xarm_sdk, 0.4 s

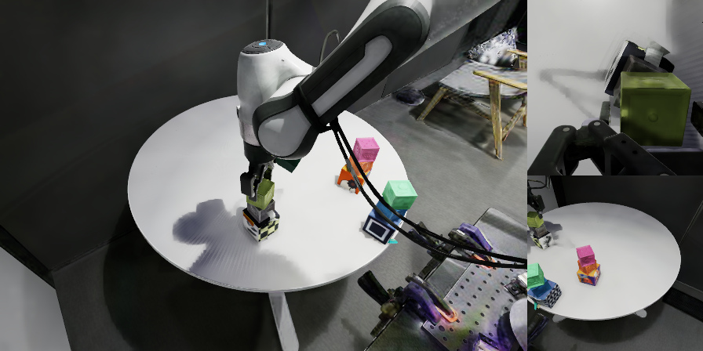R 583 199 171, 0 -1 -100, -41 91 -1, 75. Camera 218 488 676, 55 -45 -70, -62 -78 1
arm.set_servo_cartesian([582.7, 198.7, 170.7, -179.6, 0.1, -156.1])
arm.set_gripper_position(727)

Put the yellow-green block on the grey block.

arm.set_servo_cartesian([581.9, 197.9, 232.6, -180.1, 0.1, -155.6])
arm.set_gripper_position(849)
